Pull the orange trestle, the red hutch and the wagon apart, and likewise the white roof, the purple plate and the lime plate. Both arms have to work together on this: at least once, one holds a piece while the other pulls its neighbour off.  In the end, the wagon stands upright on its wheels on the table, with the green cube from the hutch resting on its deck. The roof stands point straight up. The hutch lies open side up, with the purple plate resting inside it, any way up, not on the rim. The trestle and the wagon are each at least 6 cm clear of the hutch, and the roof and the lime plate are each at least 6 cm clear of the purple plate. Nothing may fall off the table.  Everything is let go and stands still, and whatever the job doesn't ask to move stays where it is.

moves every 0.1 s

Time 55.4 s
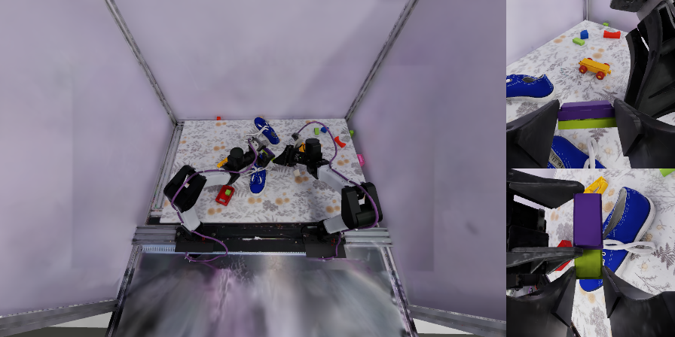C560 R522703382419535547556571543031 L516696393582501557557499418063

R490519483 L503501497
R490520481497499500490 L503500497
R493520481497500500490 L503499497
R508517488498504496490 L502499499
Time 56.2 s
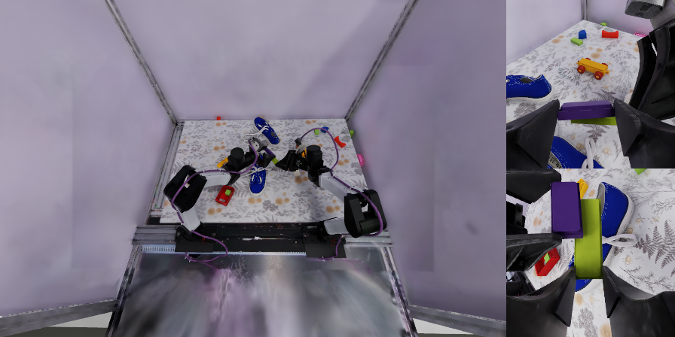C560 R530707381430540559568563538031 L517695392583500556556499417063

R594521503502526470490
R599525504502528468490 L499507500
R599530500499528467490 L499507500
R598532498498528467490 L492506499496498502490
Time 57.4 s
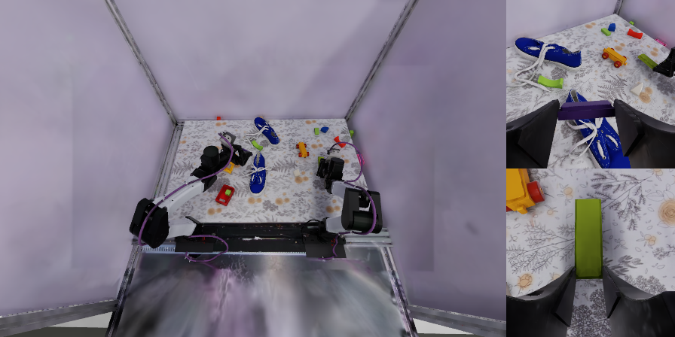C560 R591733387511556582599503485031 L484683386565514575576480438063

R508522502505501496490 L410552481454465507490
R506510502505501497490 L414552480453464507490
R505507500504500498490 L415544480455464506490
R504507496 L415535478458464505490
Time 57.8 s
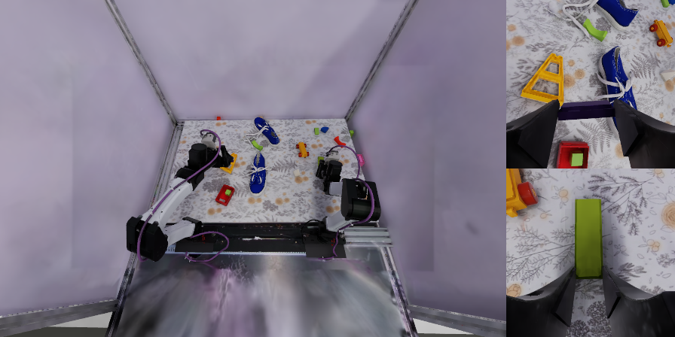C560 R592736389512550586599502485031 L459693383538548579591467476063

R503508493 L415532474459464504490
R502509491 L416531471459464504490
R502510490496500499490 L419532470458465504490
R502511489496500499521 L420532468458466504490
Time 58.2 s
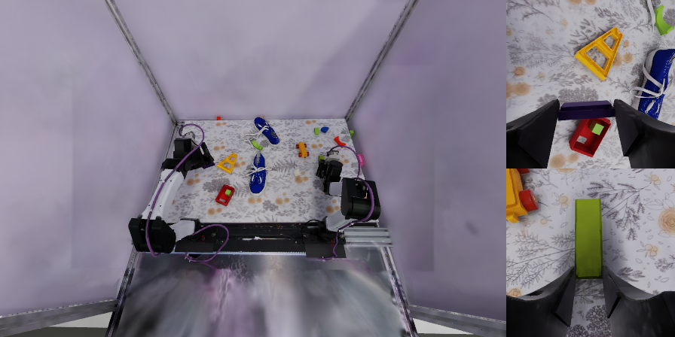C560 R593735390513548587599502485031 L435699379510574567593468521063

R502512488495500499521 L422530466459466504490
R501511489496500499520 L428525465462469504490
R501508493497500500500 L436521466465472503490
R500505496 L452515470472479503490
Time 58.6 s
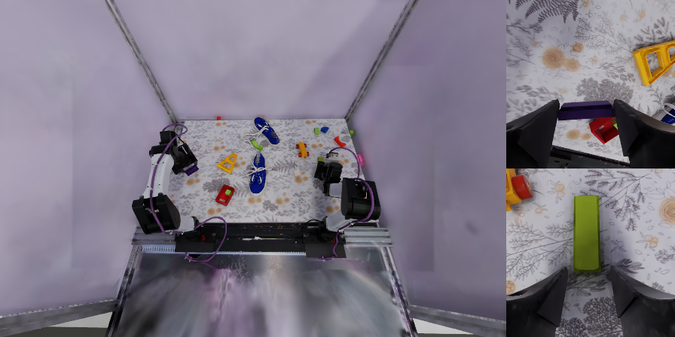C560 R593738388513550585599500485051 L413705375493591540581482555063

R500503498 L466511473478484503490
R498496497498499500500 L481506477485491502490
R496489495 L489503482490494502490
R491470490497496499500 L493501486493496502490
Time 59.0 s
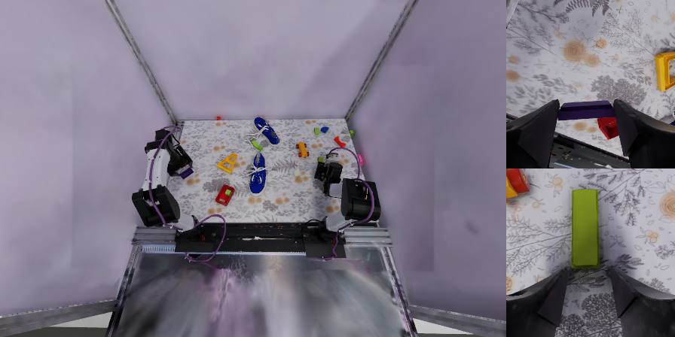C560 R593738386513553584599500485051 L409707371489595529577489563063

R486449488498494498500 L493502488494496502490
R474431484496489497500 L493501489494496502490
R465424482493486497500 L493501490495496502490
R444443475487480496500 L494501491495497501490
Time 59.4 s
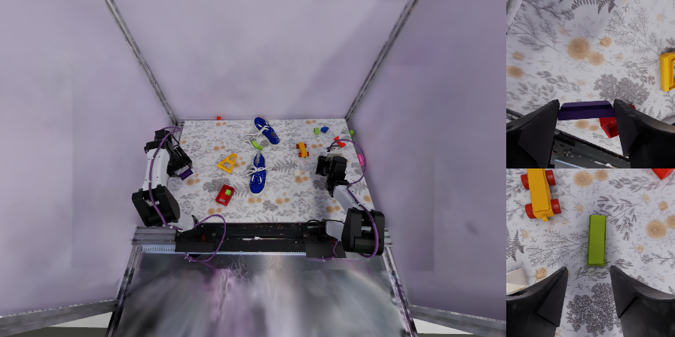C560 R586715384507549587600496494051 L408707370488596526576492565063

R430468467481477494500 L495502494496498501490
R418497463476475492500 L498501496
R417510464476475490500
R420508469479477489500
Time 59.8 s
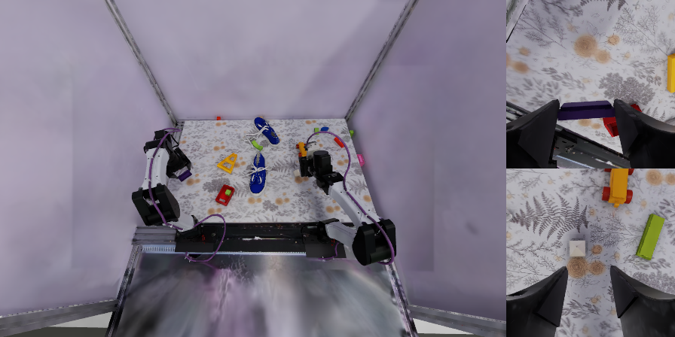C560 R559711376485563576596491527051 L407707368487597523575495566063

R421505474482478489500
R420501477484479490500
R419497479486480491500
R419497480486480491500
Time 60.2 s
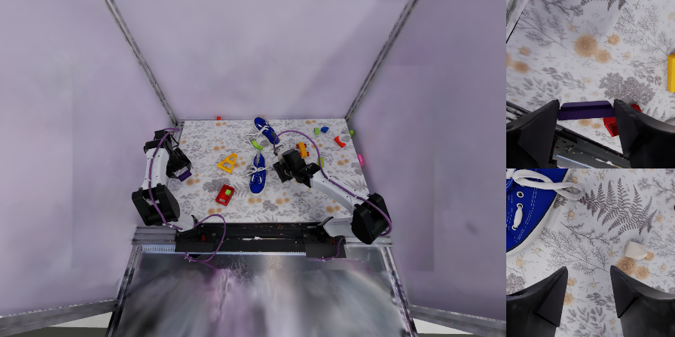C560 R531713370473577558583488555051 L407707368487597523575495566063

R418497480486479492500
R418498479486479492500
R418501476486478492500
R417505472486478492500
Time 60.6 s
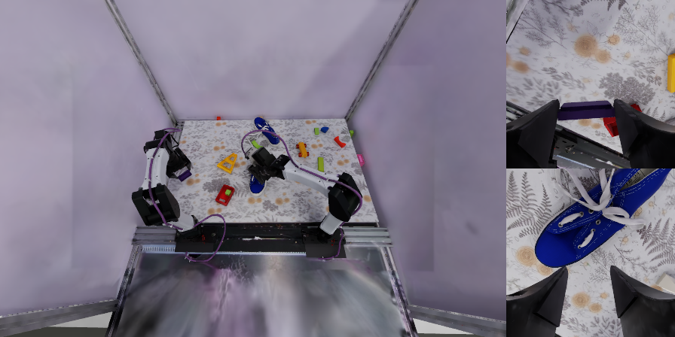C560 R503715366469586541566489574051 L407707368487597523575495566063

R418509469486478492500
R420515467486480493492
R422518466486481493492
R432517468488483493491
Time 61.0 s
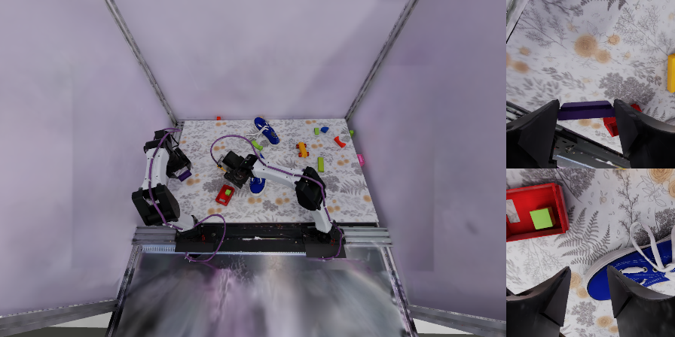C560 R474721360467591525549494587043 L407707368487597523575495566063

R441515469489485493500
R462509473491488494500
R477503477492491495500
R495498481493495495500
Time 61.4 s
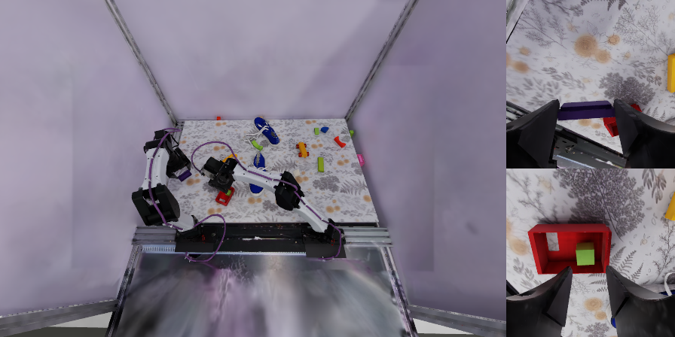C560 R459727355467593516538497592041 L407707368487597523575495566063

R501494487495497496500
R505494489496498497500
R504495490497498498500
R503496490497499499500
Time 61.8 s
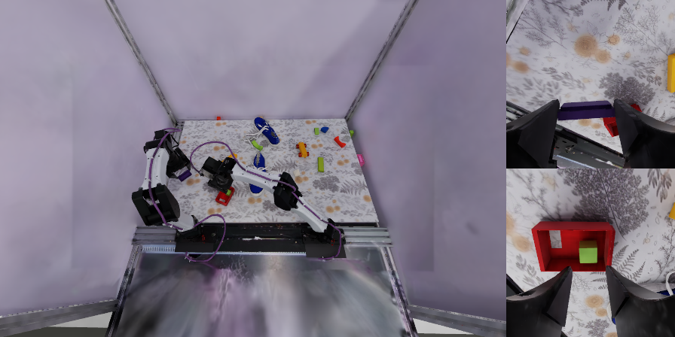C560 R459726354469594514537498593041 L407707368487597523575495566063

R502495491497499499500
R501495492
R500495494
R499496497
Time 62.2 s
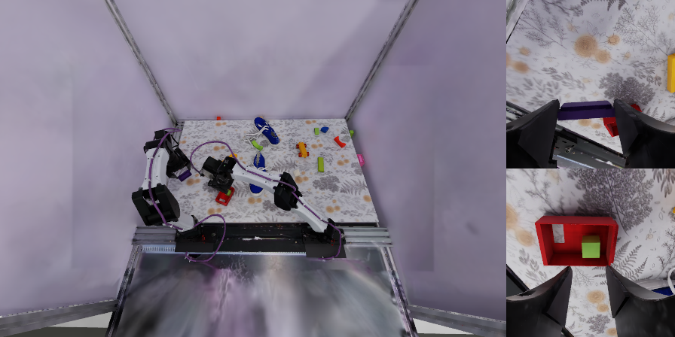C560 R460725353470595512537500593041 L407707368487597523575495566063

hold
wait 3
R498504500
R497509501
R496517502
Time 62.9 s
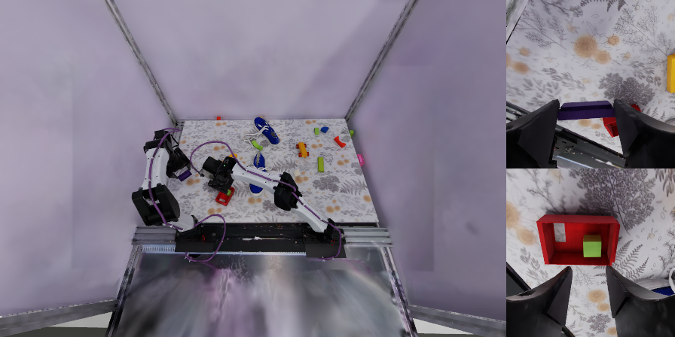C560 R460725353470595512537500593041 L406707368487596523575495566063

R495526503500501501500
R496531502
R497532502
R496527503
